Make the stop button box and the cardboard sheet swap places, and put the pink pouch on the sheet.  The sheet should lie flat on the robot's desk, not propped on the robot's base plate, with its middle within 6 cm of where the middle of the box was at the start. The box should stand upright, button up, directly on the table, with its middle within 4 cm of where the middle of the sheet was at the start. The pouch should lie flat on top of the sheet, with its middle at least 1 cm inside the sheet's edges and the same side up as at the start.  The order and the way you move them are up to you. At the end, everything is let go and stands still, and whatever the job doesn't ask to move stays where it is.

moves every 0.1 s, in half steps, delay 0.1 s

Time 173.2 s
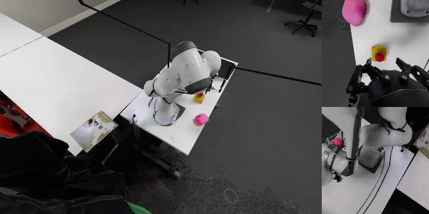C555 R580742455500600499417500555088e531610373

R518504501e514506497
R516500505
R512496507
R512496507
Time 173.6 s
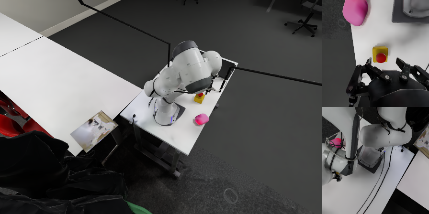C555 R581744454500600499416500555088e532610373

R512496507
R510496506
R506496506
R501496505
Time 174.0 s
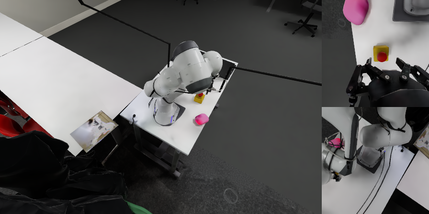C555 R582743455500600499417500555088e533610373

R498498503
R496498502
hold
hold
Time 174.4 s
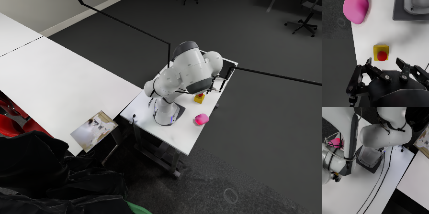C555 R583743455500600500417500556088e533611373

hold
R497502498
R498502496
R498502496
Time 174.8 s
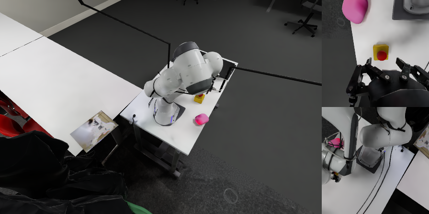C555 R583743456500600501417500556088e534611373

R497502498
R496516495497496501500
R495532492497490501500
R495546492497486501500
R500552493498484499500
R503554495498486499500
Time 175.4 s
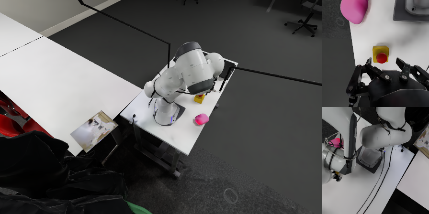C555 R581747455499600500416499554088e536611374

R508554495498490496500
R510552495498492496500
R515550495496494495500e537490567
R519540495497496493500e533496553
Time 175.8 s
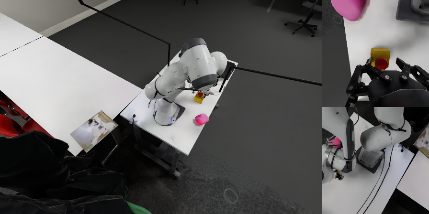C555 R580755455498600501414498550088e541611380

R500500500500500500500
R500500500
R501492498
R501492498
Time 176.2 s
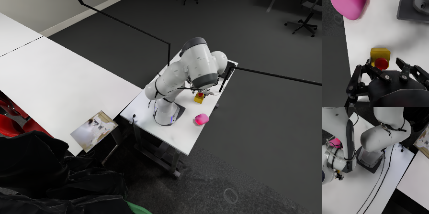C555 R580755455498600501413498550088e542611381

R507490497500500500460
R513488494499500497460
R517486492
R512490491498498499509
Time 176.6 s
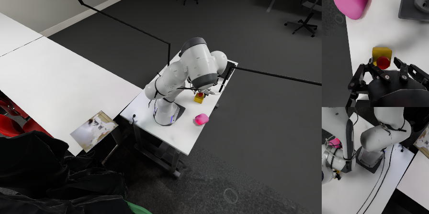C555 R582754455500600501414500551071e541611380

R504502493500496500522
R498508492499496502529
R498514492499496502521
R500518496499496502512
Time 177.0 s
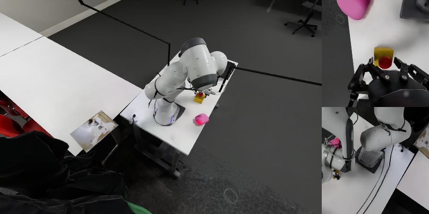C555 R583754454500600500414500551080e541611380

R502522501
R504524505
R510514506502498497460
R516504505500500496460
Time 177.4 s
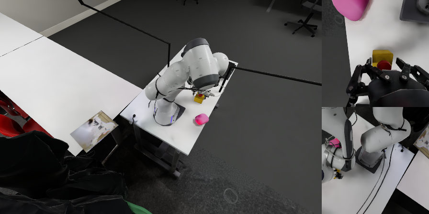C555 R580758453498600500413498549086e544612381

R521498504501500494460
R520496502500500496460
R520496502500500496460
R520496502500500496460
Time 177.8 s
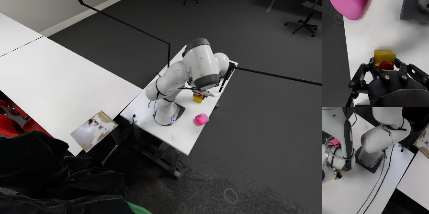C555 R580759453498600500413498549071e545612381

R518496501500500496460
R516496500
R510496499
R504496500
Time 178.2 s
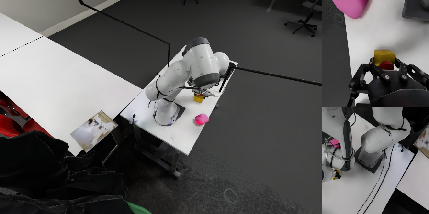C555 R582758454499600500413499550071e545611382

hold
R499474502
R498448503
R497428498
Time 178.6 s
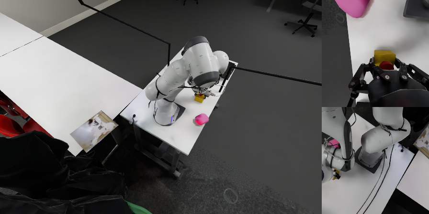C555 R584757454501600500413501550071e543611383

R490420489
R484442488
R480464490503498507490
R478482494505498508490
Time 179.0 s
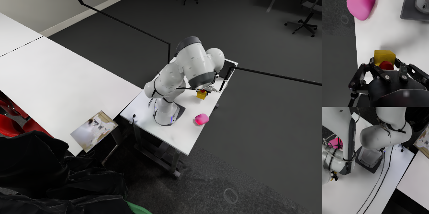C555 R586747454504600498413504550071e536609379

R477490495504498509490
R479492496502498508490
R480492495502498508490
R483492497503498507490e495516466
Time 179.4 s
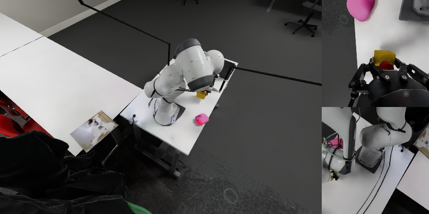C555 R585746454502600499413502550071e535610376

R488494497
R493496500
hold
hold
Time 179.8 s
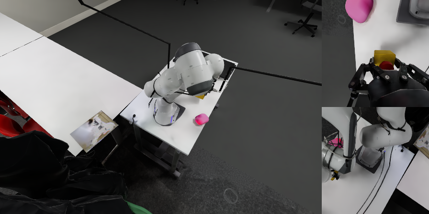C555 R583745454499600501413499549071e535612372

hold
hold
R504502498
R504502498
R504502498
R504502498
R504502498
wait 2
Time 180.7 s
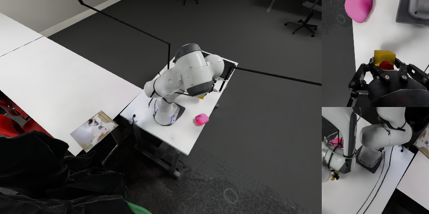C555 R582745454499600501413499549071e535612371

hold
hold
R502500504
R502500504
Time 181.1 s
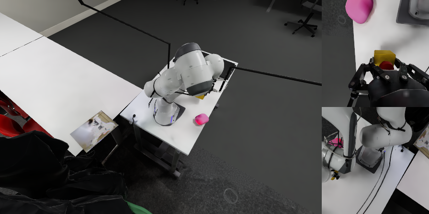C555 R583746453499600500413499549071e535612372

R482496526501494498490
R462492547501486498490
R443488566501480498490
R445492556500484500490
R439494554500486500490
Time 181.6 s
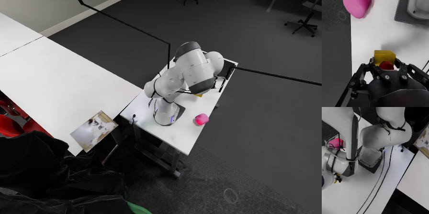C555 R579744460501600500409501542071e536611374

R437494553499484502490
R430492558499482502490
R441494546499486502490e523504512
R438494544499486502490e522504513
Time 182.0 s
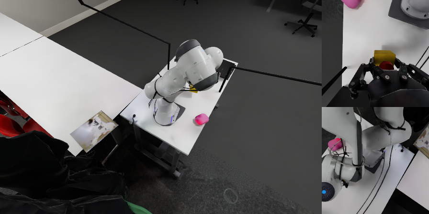C555 R570743469501600501405501532071e539611378

R434494544499484502490
R425492550499482502490
R436492541499486502490
R434492539499486502490
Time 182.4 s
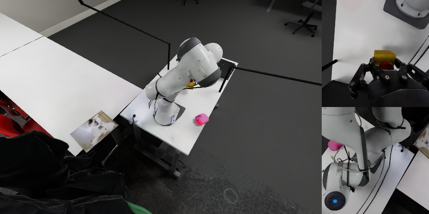C555 R561742477501600501402501521071e542610382

R430494539497484501490
R422492544497482501490
R436496532497486501490e522502525
R435496531497484501490e523502528
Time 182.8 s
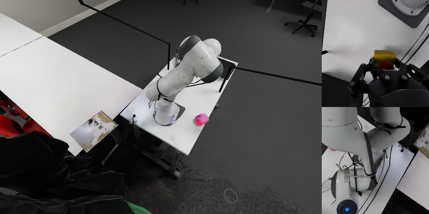C555 R551740484501600501401501511071e544610386

R434494532497484501490
R425490539497480501490
R439490531497486501490
R437490530498486499490
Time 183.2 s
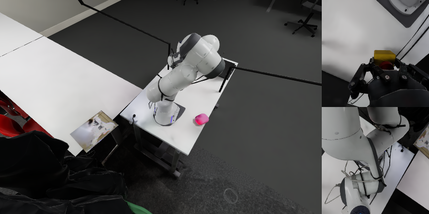C555 R540740490500600501400500499071e546609392

R435490531498484499490
R425490534498482499490
R441492528498486499490
R438494525498484499490
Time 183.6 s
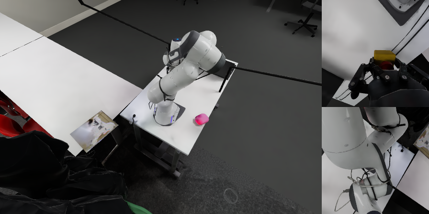C555 R529739494500600501401500488071e547609397

R432494524498484499490
R420492524498480499490
R435494522498484499490e499496539
R433494518499484497490e498496541
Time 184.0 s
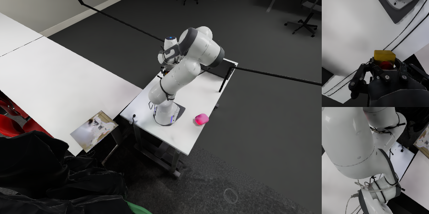C555 R518738497500600500403500478071e547607404

R430496516500484500490
R417496513500482500490
R435496510500488500490
R431496510500486500490
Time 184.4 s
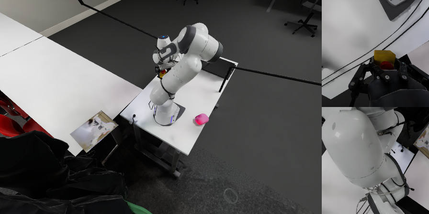C555 R507737499501600500406501467071e546607410

R427496509500486500490
R414496506500482500490
R430498507500486500490
R429498506503486499490
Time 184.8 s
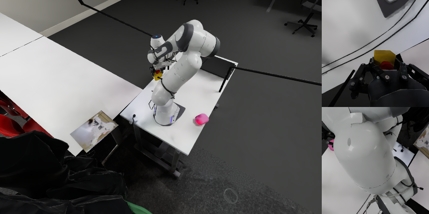C555 R495737499501600500409500458071e544606415

R427500505503484499490
R415500502502482501490
R432500503502486501490
R431500502500486500490
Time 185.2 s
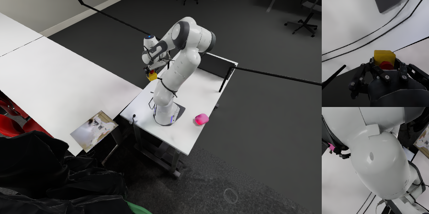C555 R483737498501600500414501449071e540604421

R427500500502484501490
R416500496502482501490
R433502499502484501490
R432502496501484498490
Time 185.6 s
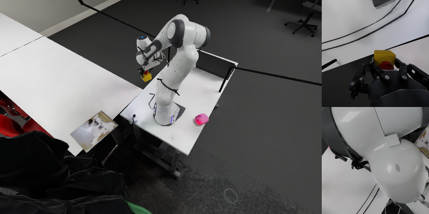C555 R471737496501600500419500442071e534603425

R429502497500482500490
R418502492502480501490
R436504498502484501490
R437506497502484501490
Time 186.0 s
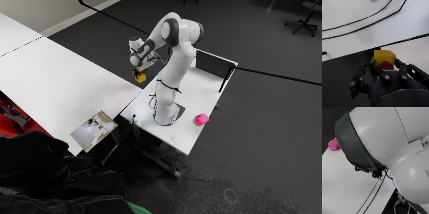C555 R459737493501600500425501434071e527602429

R433506495502484501490
R424506491502482501490
R439506496502486501490
R437506497503484499490
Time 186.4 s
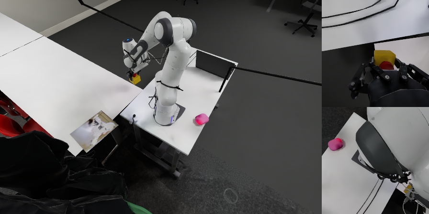C555 R447738490501600500431500428071e518601431

R435506496502484501490
R425506492502482501490
R440506499503486499490
R438506498504484498490
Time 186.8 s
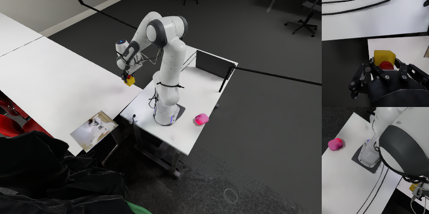C555 R436738485500600499438499422071e508600430

R436506498505484499490e395500450
R426506495504482500490
R442506502505486499490
R442508502507486497490e393516430
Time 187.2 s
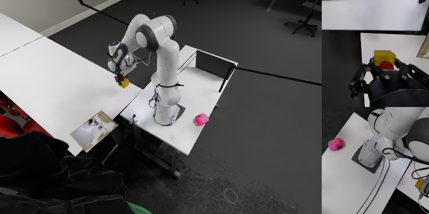C555 R425739480499600498445498416071e495600424

R437508499507484497490e398520433
R426506495505482499490
R442502502507486497490
R442504500505486496490
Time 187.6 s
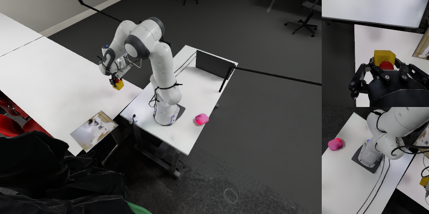C555 R414740476499600499452499412071e482602416

R439502493502484497490
R426502488499482497490
R442502495499486497490
R440502499499488497490
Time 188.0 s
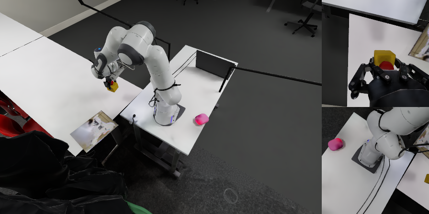C555 R403741471500600501461501408071e473605410

R436502498498486499490
R427502493498484499490
R442500500498488499490
R437502499500488500490
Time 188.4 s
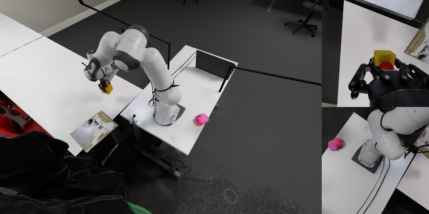C555 R393742467500600501469501405071e467609407

R432502496500486500490
R421502492498484499490
R437500499498488499490
R433502499498488499490
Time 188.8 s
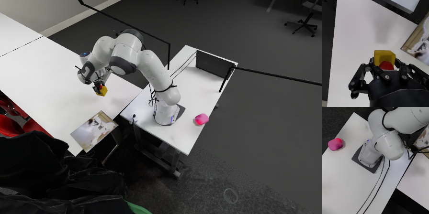C555 R382743462500600502477502403071e461613404

R430502500498486499490
R419502495498484499490
R435500503498488499490
R432502501498488499490
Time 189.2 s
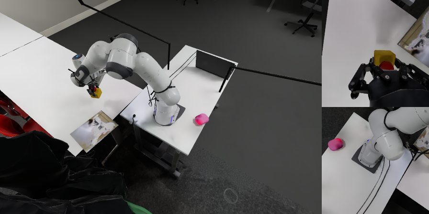C555 R371744458500600502486502401071e455617402

R427506500497486501490
R420506496497484501490
R414514495497486501490
R413520494498486499490
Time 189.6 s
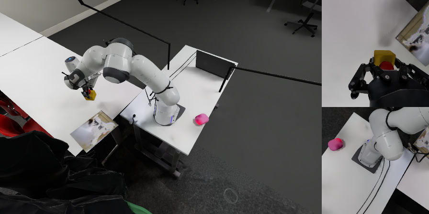C555 R361746453500600501494501400071e450622401

R426520502500488500490
R435534507500492500490e455554524
R445544513e457554525
R458538519
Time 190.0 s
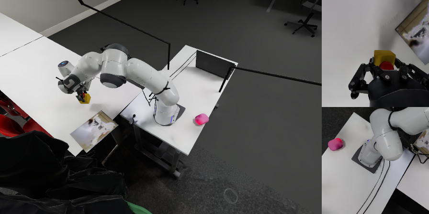C555 R350751448500600501501501400071e444630401

R468536525
R473532526
R478526524
R483522525
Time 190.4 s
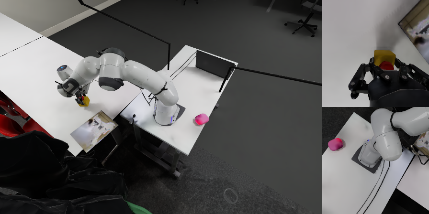C555 R346758447501600501503501400071e439636402

R486516527
R489512526
R491506527
R491504527
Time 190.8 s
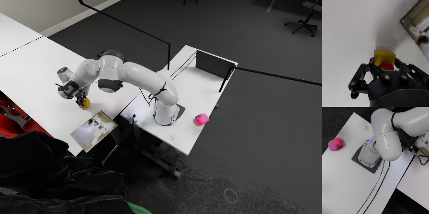C555 R346762447502600501503501400071e438639402

R490504529500504504490
R490506529500504504490
R490508529500504504490
R491504530500504504490
